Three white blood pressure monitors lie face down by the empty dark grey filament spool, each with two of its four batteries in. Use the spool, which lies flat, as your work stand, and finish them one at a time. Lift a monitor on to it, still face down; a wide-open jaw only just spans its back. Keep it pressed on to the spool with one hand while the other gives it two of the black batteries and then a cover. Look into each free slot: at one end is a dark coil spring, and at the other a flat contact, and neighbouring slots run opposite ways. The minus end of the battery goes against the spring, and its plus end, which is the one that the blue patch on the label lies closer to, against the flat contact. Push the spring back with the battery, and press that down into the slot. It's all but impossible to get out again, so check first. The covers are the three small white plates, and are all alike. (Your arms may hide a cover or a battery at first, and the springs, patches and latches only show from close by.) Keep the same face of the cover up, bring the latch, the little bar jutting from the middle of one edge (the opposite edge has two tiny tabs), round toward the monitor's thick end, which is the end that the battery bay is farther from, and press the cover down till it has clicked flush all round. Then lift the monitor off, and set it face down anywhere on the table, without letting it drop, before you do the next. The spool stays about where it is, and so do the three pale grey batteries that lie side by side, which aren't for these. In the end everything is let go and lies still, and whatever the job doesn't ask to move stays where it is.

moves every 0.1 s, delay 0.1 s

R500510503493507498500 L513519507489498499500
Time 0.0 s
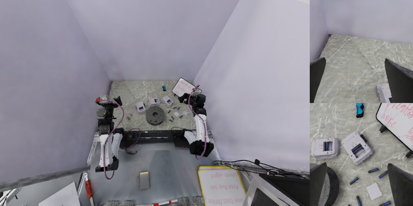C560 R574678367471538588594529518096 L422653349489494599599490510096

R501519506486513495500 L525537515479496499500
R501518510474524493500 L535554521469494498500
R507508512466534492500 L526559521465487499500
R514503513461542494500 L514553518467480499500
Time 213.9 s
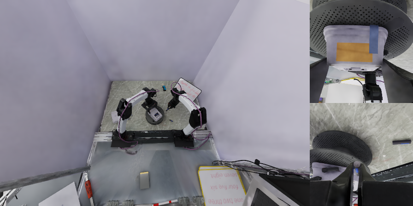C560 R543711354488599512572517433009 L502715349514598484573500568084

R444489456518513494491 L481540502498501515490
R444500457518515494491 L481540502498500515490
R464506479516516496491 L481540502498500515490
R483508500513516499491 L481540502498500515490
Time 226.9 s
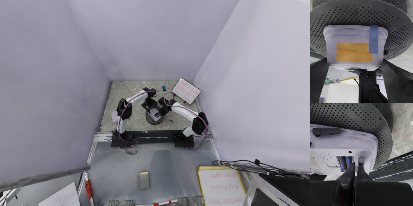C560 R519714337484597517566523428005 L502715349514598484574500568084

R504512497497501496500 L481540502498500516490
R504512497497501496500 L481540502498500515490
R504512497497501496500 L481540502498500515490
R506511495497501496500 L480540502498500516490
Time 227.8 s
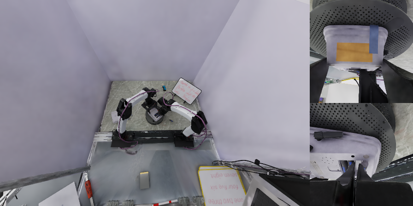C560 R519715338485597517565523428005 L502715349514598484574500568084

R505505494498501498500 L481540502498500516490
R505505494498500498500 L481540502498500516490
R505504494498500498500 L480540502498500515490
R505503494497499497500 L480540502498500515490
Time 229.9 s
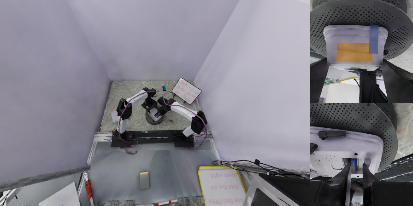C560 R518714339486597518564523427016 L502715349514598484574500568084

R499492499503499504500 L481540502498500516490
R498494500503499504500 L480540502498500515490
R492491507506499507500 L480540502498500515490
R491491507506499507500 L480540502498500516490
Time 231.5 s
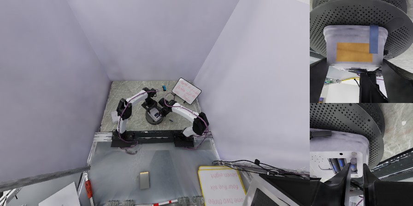C560 R522715335488598516565520427018 L502715349514598484574500568084

R493496505503499504500 L481540502498500515490
R493496505502500503500 L480540502498500516490
R493496505502500503500 L480540502498500516490
R494496504502501503500 L481540502498500516490
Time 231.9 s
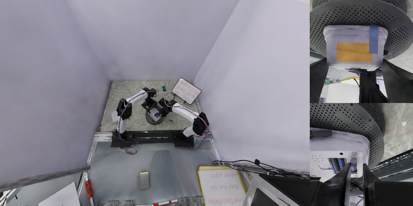C560 R522715335487598516566521428018 L502715349514598484574500568084

R495496504 L481540502498500516490
R495496504 L481540502498500516490
R495497504 L480540502498500515490
R496497504 L480540502498500516490
R497497504 L480540502498500516490
R498497503 L481540502498500516490
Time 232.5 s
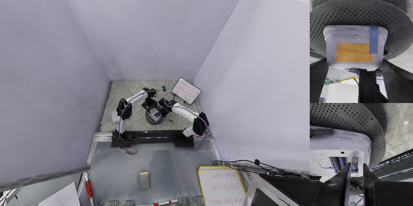C560 R521714335486598517566522428018 L502715349514598484574500568084

R499498502 L480540502498500516490
R499498502 L480540502498500516490
L480540502498500515490
L481540502498500515490
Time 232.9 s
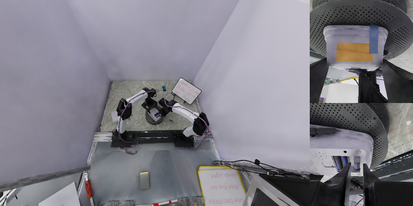C560 R521714336485597518565523428018 L502715349514598484574500568084

L481540502498500516490
R500499501500500500490 L481540502498500516490
R500499501500500500490 L481540502498500516490
R500499501500500500493 L480540502498500516490
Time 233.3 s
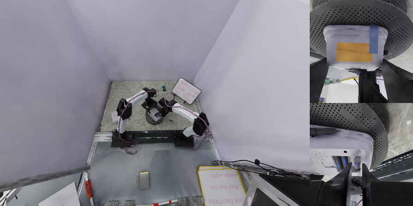C560 R521714336485597518565523428011 L502715349514598484574500568084

L480540502498500516490
L480540502498500516490
L480540502498500516490
R499500501 L480540502498500515490
R498501502 L480540502498500515490
R498503502 L480540502498500516490
R498505502499500499500 L481540502498500516490
R499507502 L481540502498500516490
R499509501498500498500 L481540502498500516490
R499509501497500498500 L480540502498500516490
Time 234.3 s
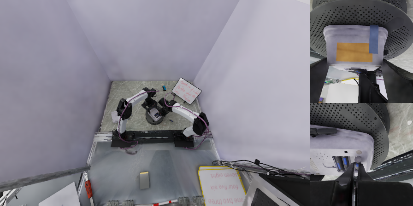C560 R520714336485597517565523427006 L502715349514598484574500568084

R499510501497500498500 L480540502498500516490
R500510501497500498500 L480540502498500516490
R500510500498500497500 L480540502498500516490
R501509500 L480540502498500516490
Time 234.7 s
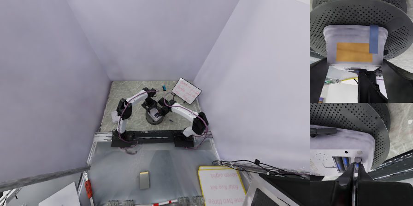C560 R520715336485598516565522427006 L502715349514598484574500568084

R501509500 L480540502498500515490
R501509501 L480540502498500515490
R502508501 L481540502498500516490
R501508501 L481540502498500516490
R501508501 L481540502498500516490
R501508501 L480540502498500516490
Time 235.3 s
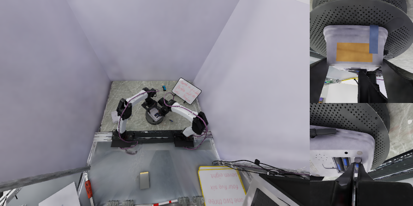C560 R520715336486598515565521427006 L502715349514598484574500568084

R499510494497499499500 L480540502498500516490
R497512488495498499500 L480540502498500515490
R491511482493497501500 L480540502498500515490
R487510478492496503500 L480540502498500516490
R487509479492496504500 L481540502498500516490
R493507484494497503500 L481540502498500516490
R498506489495499501500 L481540502498500516490
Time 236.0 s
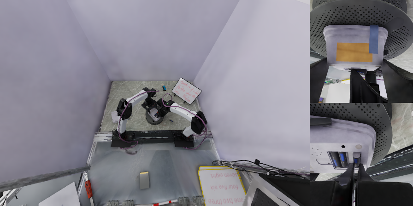C560 R516716332483598511567520429006 L502715349514598484574500568084

R501506492496500500500 L480540502498500516490
R502506492497500500500 L480540502498500515490
R502506493 L480540502498500516490
R502505493 L480540502498500516490
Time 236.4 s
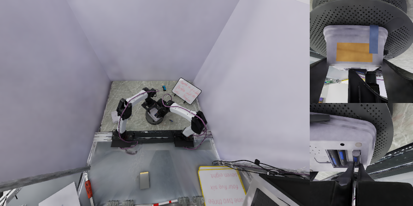C560 R516716332482598509567519429006 L502715349514598484574500568084

R505507497499500498500 L481540502498500516490
R506508501500501497500 L480540502498500516490
R507509502501501497500 L480540502498500516490
R508511502501501496500 L480540502498500516490
R510514503501501495500 L481540502498500516490
R511516503501502494500 L481540502498500516490
R512518504501502493500 L480540502498500516490
R513520504502502493500 L480540502498500516490
R513520504501502493500 L480540503498500516490
R513520504501502493500 L480540502498500516490
R513519504501502492500 L480540502498500516490
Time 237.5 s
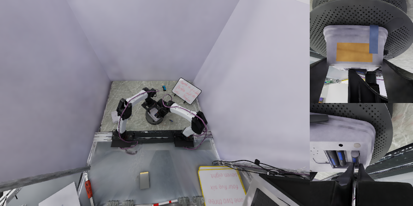C560 R516716331481598510567520428006 L502715349514598484574500568084

R513520504501502492500 L481540502498500516490
R513520504501502492500 L481540502498500516490
R513519504501502492500 L481540502498500516490
R513520504501502492500 L480540502498500516490
R513520504501502492500 L480540503498500516490
R512516503501502493500 L480540503498500516490
R511512502501502494500 L480540502498500516490
R511509501501501495500 L481540502498500516490
R510505500501501496500 L481540502498500516490
R511503500501501496505 L480540502498500516490
R511500499501501496505 L480540503498500516490
R512497499501501496511 L480540502498500516490
R512495498501501496508 L481540502498500516490
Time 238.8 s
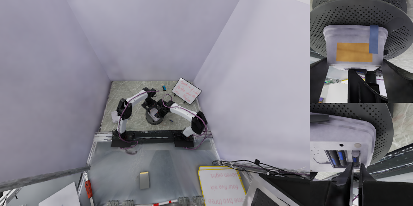C560 R516716332481598510567520428011 L502715349514598484574500568084

R513493503503502496505 L481540502498500516490
R513491508505502497500 L480540502498500516490
R512490510506503498500 L480540502498500516490
R511490512507503499500 L480540502498500516490
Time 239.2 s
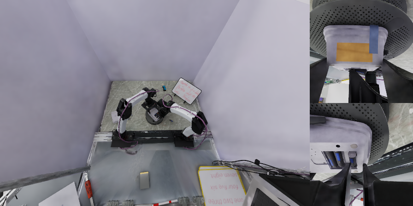C560 R517716331483598510567519428017 L502715349514598484574500568084

R510490513507503499500 L480540502498500516490
R509490514507503499500 L480540502498500515490
R509491514507502499500 L480540502498500515490
R507493513506502499500 L481540502498500516490
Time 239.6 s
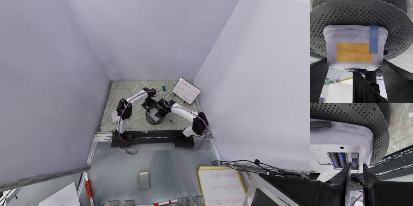C560 R518715333483598513565521427017 L502715349514598484574500568084

R506495511505501499500 L481540502498500516490
R504494509505501499500 L481540502498500516490
R504494509505501499500 L480540502498500516490
R504494508505501499500 L480540502498500516490
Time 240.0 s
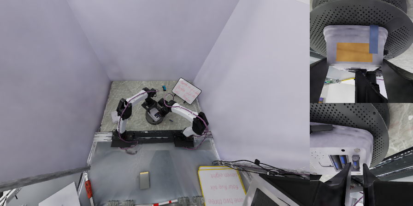C560 R519715334484598514565521427017 L502715349514598484574500568084

R504494508504500500500 L480540502498500516490
R503494508504500500500 L480540502498500516490
R503494507504500500500 L480540502498500516490
R502494506504500500500 L480540502498500516490
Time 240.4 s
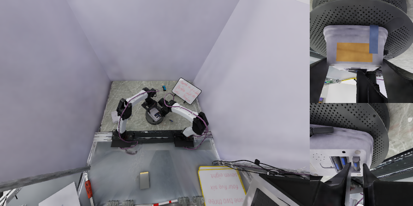C560 R520715335485598515564522427017 L502715349514598484574500568084

R500495504 L481540502498500516490
R500496503 L481540502498500516490
R499498502 L480540502498500516490
L480540503498500515490
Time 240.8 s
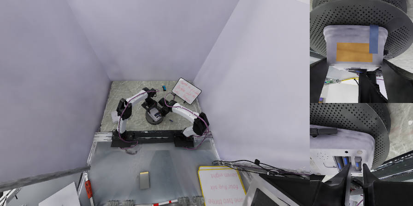C560 R520714336485597518564524427017 L502715349514598484574500568084

L480540503498500516490
L481540502498500516490
L481540502498500516490
L481540502498500516490
R500503500499500499500 L480540502498500516490
R500505500498500498500 L480540502498500515490
R500506500498500498500 L480540502498500516490
R501508499497500498500 L481540502498500516490
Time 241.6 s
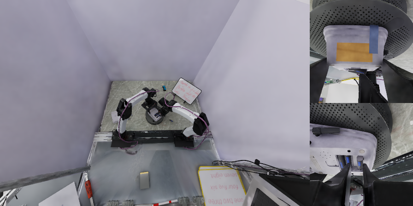C560 R520713337484597519564525428017 L502715349514598484574500568084

R502510498497500497500 L481540502498500516490
R502509498497500497500 L480540502498500515490
R501508498497500497500 L480540503498500516490
R501508498497500498500 L480540502498500516490
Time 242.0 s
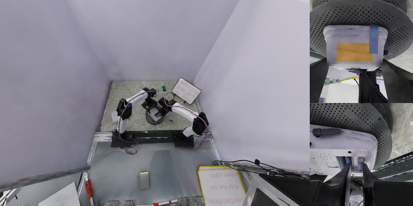C560 R520714337485597518565524427017 L502715349514598484574500568084

R502507498498500498500 L481540502498500516490
R502507497498500498500 L481540502498500515490
R502506497 L480540502498500516490
R502505497 L480540502498500516490
